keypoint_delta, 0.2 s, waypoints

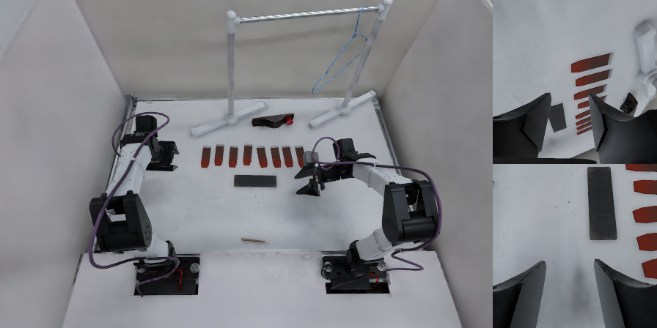R 182 876 425, -91 41 -1, 0 1 100, 55. L -253 840 501, -3 93 36, 3 -36 93, 43. Camera 978, 0 87 50, 100 0 0

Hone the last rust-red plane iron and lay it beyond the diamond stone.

done
